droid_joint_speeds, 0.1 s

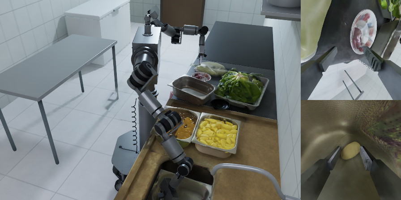R joints 144 -57 124 -14 -37 -64 -42, 174 -799 -154, -39 -15 -91, -35 94 0, 36. L joints -131 -48 122 -56 -89 90 6, 452 518 122, -3 -61 -79, -2 -79 61, 50. Torso joints 68. Base. Camera 203 -1728 1222, -8 82 -56, 100 10 0

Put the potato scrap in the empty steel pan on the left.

[0.06, -0.01, -0.01, 0.00, 0.00, -0.06, 0.02, 1.00, 0.00, -0.06, 0.00, 0.12, 0.00, -0.05, 0.11, 0.36, 0.052, 0.000, 0.000, 0.00]
